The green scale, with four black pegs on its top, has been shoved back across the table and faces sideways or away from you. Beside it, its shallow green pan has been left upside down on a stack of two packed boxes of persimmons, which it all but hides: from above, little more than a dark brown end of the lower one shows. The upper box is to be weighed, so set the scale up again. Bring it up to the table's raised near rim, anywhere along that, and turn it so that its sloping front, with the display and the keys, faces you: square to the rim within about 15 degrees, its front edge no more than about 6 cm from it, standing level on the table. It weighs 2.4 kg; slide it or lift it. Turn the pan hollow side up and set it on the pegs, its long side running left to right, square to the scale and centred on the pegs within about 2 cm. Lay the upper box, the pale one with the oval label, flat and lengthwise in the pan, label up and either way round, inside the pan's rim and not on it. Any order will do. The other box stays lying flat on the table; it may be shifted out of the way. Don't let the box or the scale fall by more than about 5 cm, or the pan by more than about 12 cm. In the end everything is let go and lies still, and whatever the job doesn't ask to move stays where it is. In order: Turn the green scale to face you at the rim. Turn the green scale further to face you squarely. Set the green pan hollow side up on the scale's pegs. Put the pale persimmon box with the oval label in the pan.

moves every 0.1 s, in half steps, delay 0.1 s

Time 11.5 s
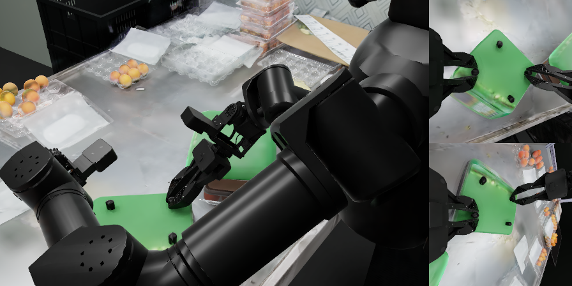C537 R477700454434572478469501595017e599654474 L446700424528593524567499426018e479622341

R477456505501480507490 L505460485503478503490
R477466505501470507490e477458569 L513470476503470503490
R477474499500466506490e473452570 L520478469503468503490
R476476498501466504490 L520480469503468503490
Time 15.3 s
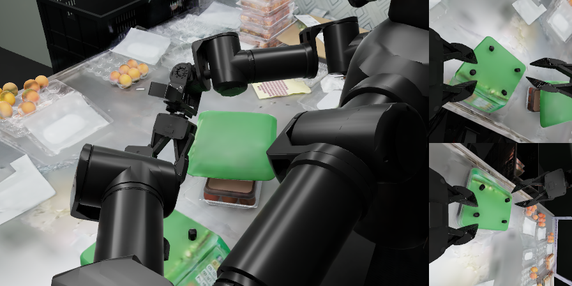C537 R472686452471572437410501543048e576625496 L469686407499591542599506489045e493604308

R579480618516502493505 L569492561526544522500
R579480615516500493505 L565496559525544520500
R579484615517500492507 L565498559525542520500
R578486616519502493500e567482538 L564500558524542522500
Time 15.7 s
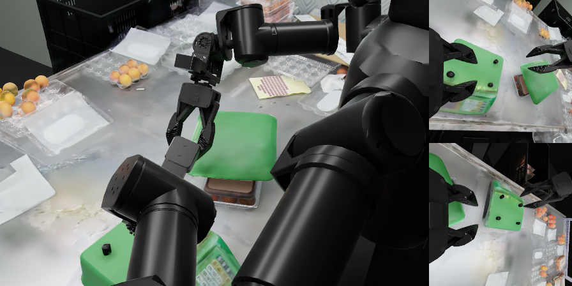C537 R488680475475580445410501543052e589619509 L478682420498580559589529464045e497604304

R579490615516502493505e569486531 L564500558522542526500
R581492614516502493500 L558504555522540529500
R581496616517502492500 L554506548521536527500e470496526
R547496569510500496500 L536508526509524519500e504534504
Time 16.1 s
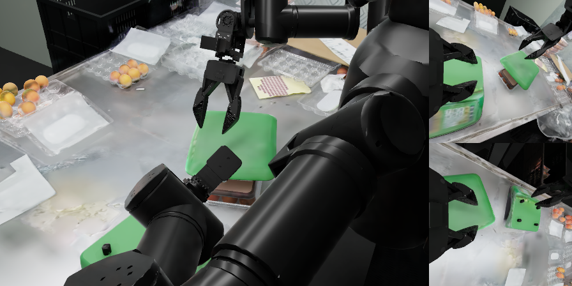C537 R504678498479587455410501544057e602615515 L489681433502569573567553448045e492600308

R549500569510500496500 L542502541515522519500
R567502591513500493505 L545496559522530532500
R585502624516504490505 L558502564525532535500
R581504619516502490506e545490507 L557502565525530535500
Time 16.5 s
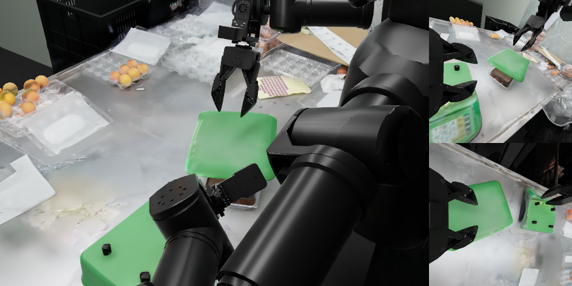C537 R516678515482591463410500544059e610611519 L497682442504561580542571444045e496612309

R582508618517502492500e541492505 L557502562523532533500
R582512615516502493505 L554512568525532535500
R585514618516504490500 L549522575526530536500
R584514619516504490505 L535544572522520523500
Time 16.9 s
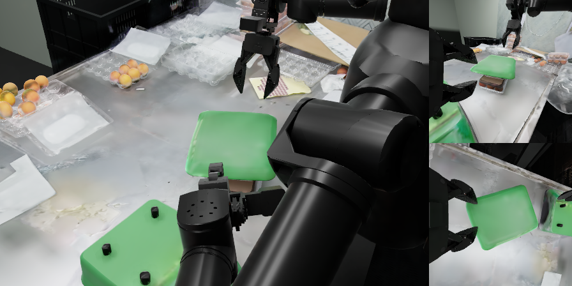C537 R530679535486595472410500543064e617608520 L506682453507549587512586450045e500625313

R582514618516502490500 L521558566517510512500
R569512595513502493500 L509554550511504506500
R554508571509504495500 L509538536507504502500
R526506536 L504518518
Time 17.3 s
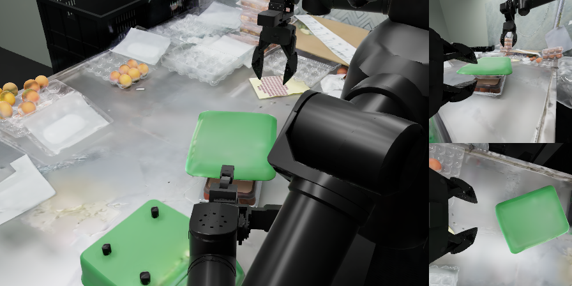C537 R545681558492598482410500544068e620606521 L511692465511539591496592461045e505639323

R511502514 L503504509
L504496504
L503496503
L503496503
L503496503
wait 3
L502504526
L506508550503498500500
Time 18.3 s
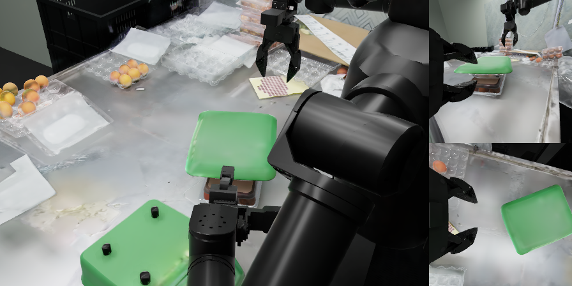C537 R548682562493598484411501545068e620605521 L511694467511538592495592462045e505641326

L504512560
L506518555
L502514542
L502510531
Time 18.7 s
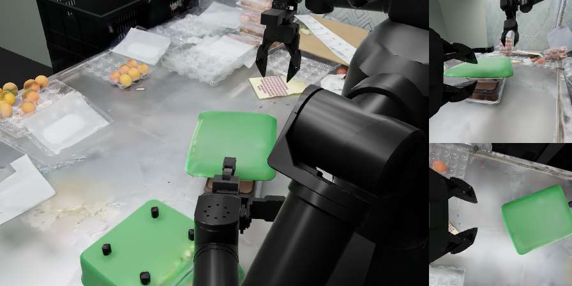C537 R548682562493598484411501545068e620605521 L513696479511536592496593464045e508648335

L500508514499500501460
L498506504499500501460
L499504499497500500463
L499502499499500499475
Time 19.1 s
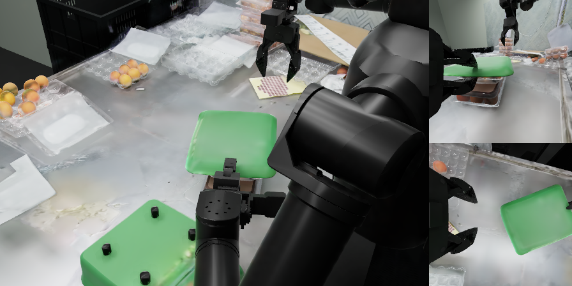C537 R548682562493598484411501545068e620605521 L513697481511537592495593464025e508649338

L499504499500500500475
L499504499500500500475
L499490499
L499476499503498500490
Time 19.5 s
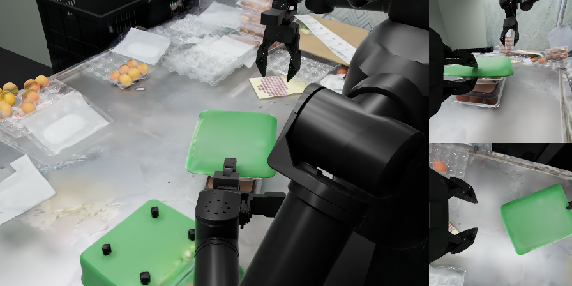C537 R548682562493598484411501545068e620605521 L513697482511537592495593464025e508649338

L498456504513498499490
L500446508518500496490
L500442514523500498478
L500442517526500498480
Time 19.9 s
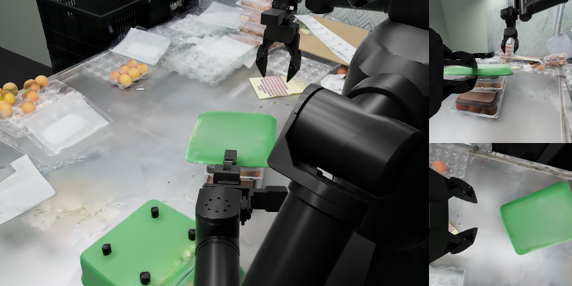C537 R548682562493598484411501545068e620605521 L513690483511530595497595470021e508649337

L502444520527500496481
L501446524527500496483
L501446530526500498485
L501446533526500498486
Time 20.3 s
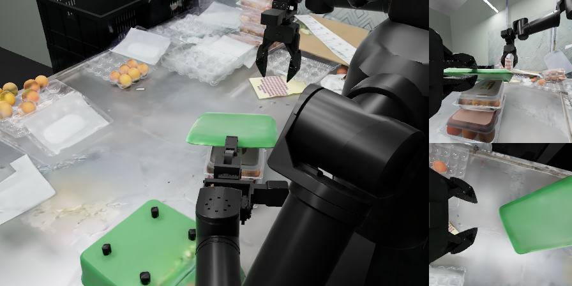C537 R548682562493598484411501545068e620605521 L514678487512510599499599490013e509650339

L502446537527500496488e518518533
L502448537526500498490e519520537
L502444540521498496493
L500440541518498496494
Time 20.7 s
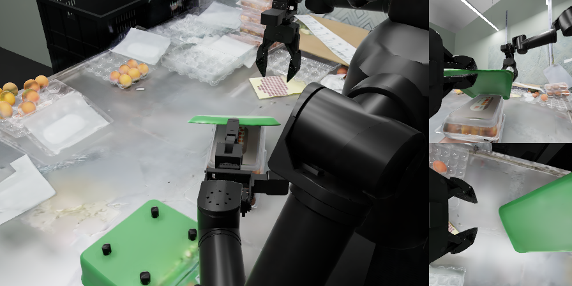C537 R548682562493598484411501545068e620605521 L515668493512494599500600506006e512653345

L502426531513500499500
L500414520506500500500
L498412510
L497420503
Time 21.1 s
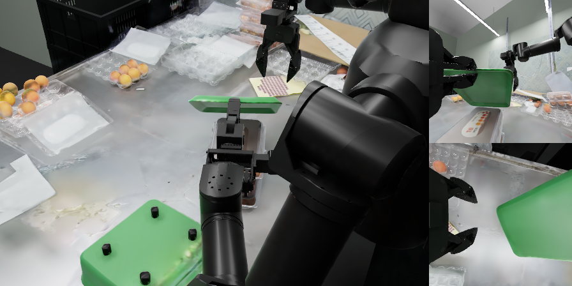C537 R548682562493598484411501545068e620605521 L516655499511488599502599512004e512654350

L499454499
L499474499
L497490500
L497490500
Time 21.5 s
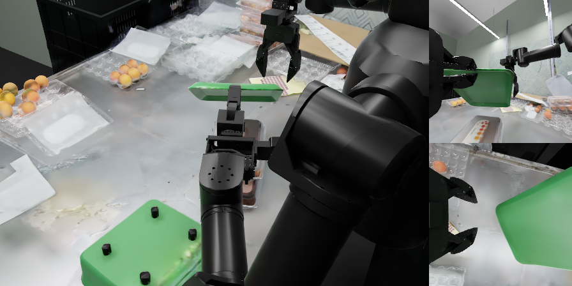C537 R548682562493598484411501545068e620605521 L516649499511487599502599513004e512654349

L497490500
L497490500
L499492499
L500496500
hold
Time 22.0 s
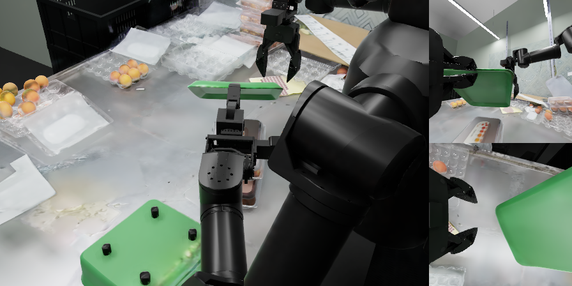C537 R548682562493598484411501545068e620605521 L515647499511486598502599514004e512654349

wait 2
L496498498499502487497
L493496498496504473497
L480488488494508456497
L471480475493512443497
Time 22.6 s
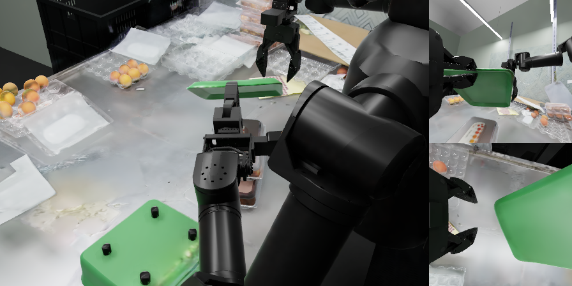C537 R548682562493598484411501545068e620605521 L514646499512486598516598512004e511654348

L452478449492516436497
L439478431489518433497
L426496411486520433497
L419508398486522433497
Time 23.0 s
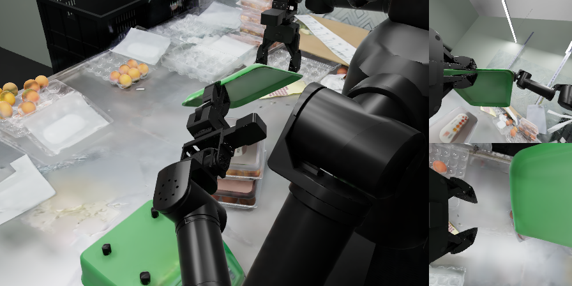C537 R548682562493598484411501545068e620605521 L505641488517485597561579501004e508650341

L406528382480522433497
L401536373473522434497e479446426
L400546366463522438497e474430420
L398550359456520440497
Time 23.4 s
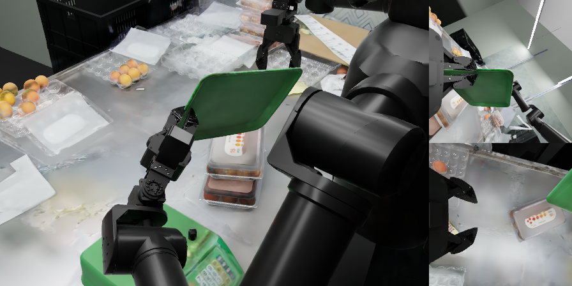C537 R548682562493598484411501545068e620605521 L487645465528489595590538478004e502639327

L399558356445516445497
L404564356439514448497
L410570359432510452497e460396467
L411572364429504455497e465420489
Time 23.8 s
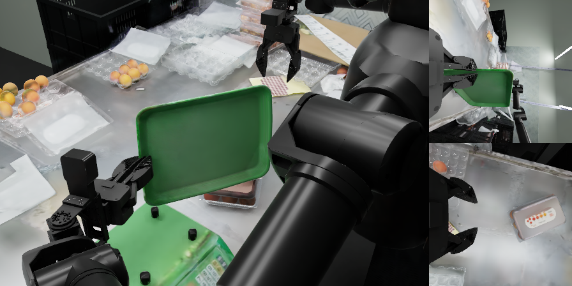C537 R548682562493598484411501545068e620605521 L468657437539512591592486463004e493618315

L418566376430496459497
L423562388430490462497
L440560405432484463497
L449556421434476466497
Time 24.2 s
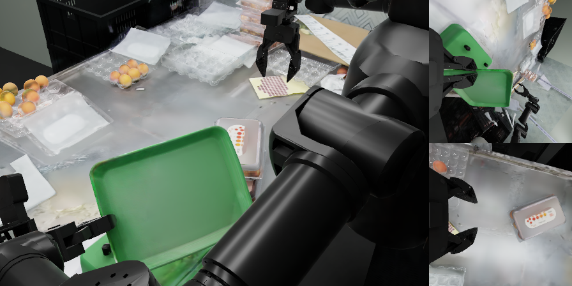C537 R548682562493598484411501545068e620605521 L454672412545545577581444485004e487608316

L471550450441470465497
L488546470446466466497
L500536489458468468497
L504524499467468471497
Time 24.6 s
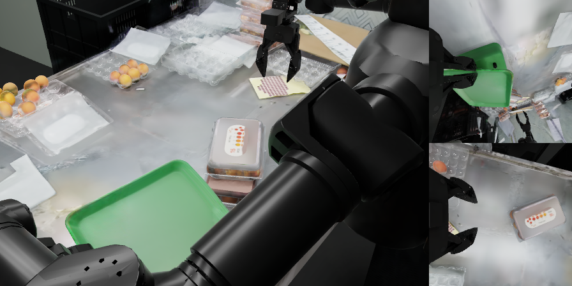C537 R548682562493598484411501545068e620605521 L448684400543565563564429530004e482611324

L506514503479472475497
L506504506486478480497
L500516503492486491497
L498528507497494500497
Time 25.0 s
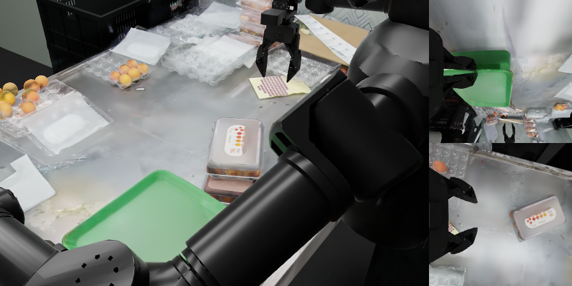C537 R548682562493598484411501545068e620605521 L449688399542570559546428552004e480615331

L503530503499498501497
L506526500497500500497e496494501
L503516500e494486500
L500512494
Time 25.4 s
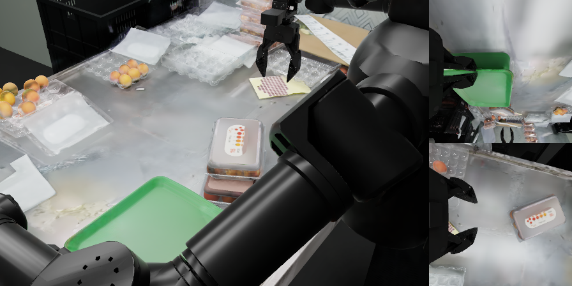C537 R548682562493598484411501545068e620605521 L450693401540571558547430554004e480616332

L499506496
hold
hold
hold
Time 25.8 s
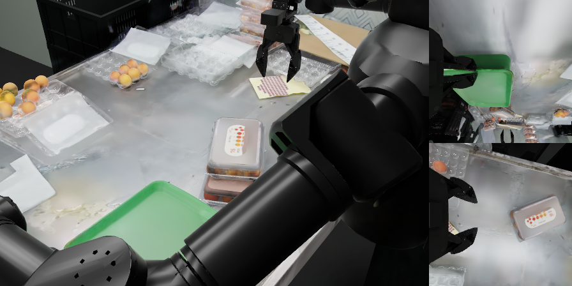C537 R548682562493598484411501545068e620605521 L449694400540572557547431555004e479615332

hold
hold
hold
hold
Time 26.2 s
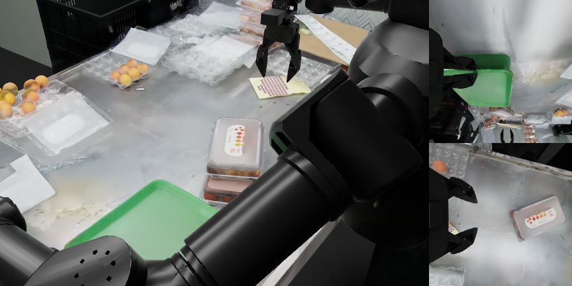C537 R548682562493598484411501545068e620605521 L449694400540571558546430554004e479615332

L500500500499500501530
L500500500499500501530
L501502499500500500525
L503504497499500499510
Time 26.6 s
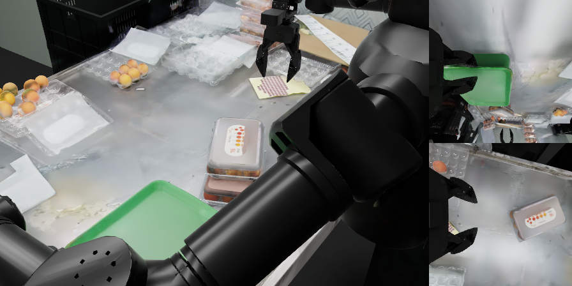C537 R548682562493598484411501545068e620605521 L449694401540571558546430554027e479615332

L502504496
hold
hold
hold
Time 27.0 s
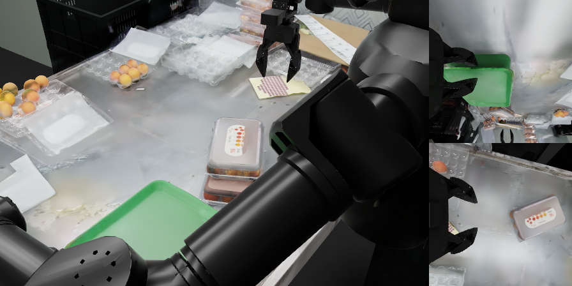C537 R548682562493598484411501545068e619605521 L449694400540571557546430555032e479615332

R492504494500496500500 L492482488
R485506490500494500500 L484464477
R475510482500490500500 L502444484501506510500
R472510480503490500500 L530434505504512518500
R469512480503490500500 L574446540506520527505
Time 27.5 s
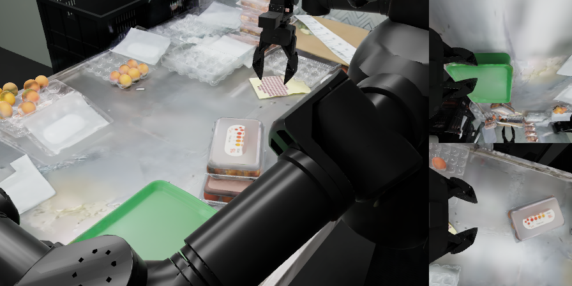C537 R545683560494599485409501541068e617606521 L450686399539572557550431553032e480611328

R469512480500488500500 L603464565509524533505e527448430
R469512480500488500500 L620474582509528533507e520444445
R471510481500490500500 L620486573504528533505
R469510480500490500500 L615492595506528533509
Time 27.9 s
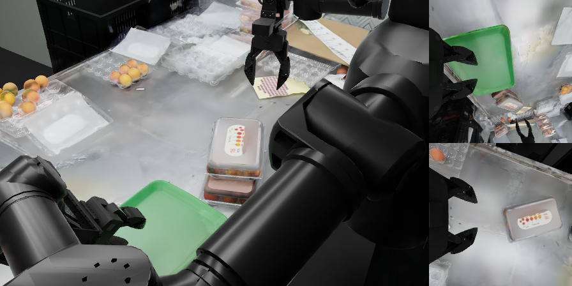C537 R540685556495599485406500534068e613607520 L468678413530577557572443539038e484605318

R469512480501488501500 L604492608509528533507
R469512480503488500500 L596492627513530531512
R471512481501490499500 L589494634512530533509
R469510480500490500500 L587496638512528533512
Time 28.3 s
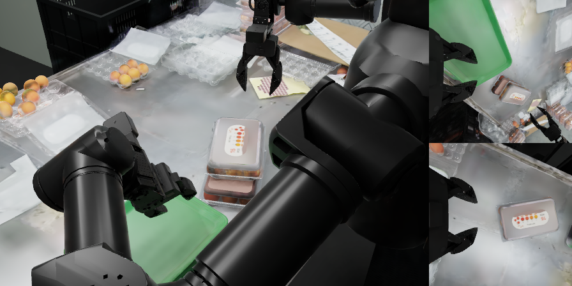C537 R535687553496599485404500527068e609608519 L484678431522580556588459524046e484614323

R471510481500490500500 L587496638513528531509
R469510480500488500500 L589500634512530533512
R469510480503488500500 L589504634511530531509
R469512480503490500500 L584532614509526527509
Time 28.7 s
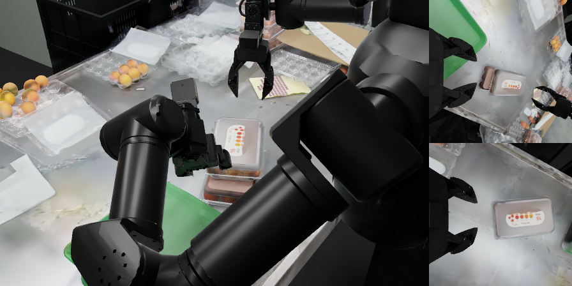C537 R529689549497599485402500520068e603609518 L499679458512580558598481505059e483630347

R469512480500490500500 L573562591508520523506
R475508482500490500500 L561566555503516514505e517518547
R482506490500494500500 L546554534500512508500e508508531
R490504496 L517528515500504506500
